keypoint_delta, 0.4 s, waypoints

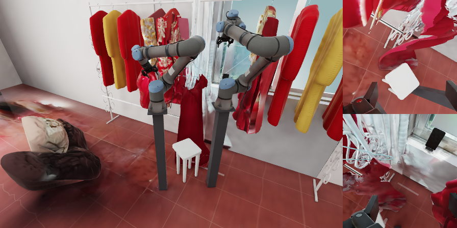R 470 296 1656, -2 88 48, 100 -1 6, 88. L -176 526 1541, 38 87 33, 92 -38 -8, 88. Camera 1756, -1 52 85, 100 2 0

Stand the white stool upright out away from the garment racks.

L494679490546446461579499472
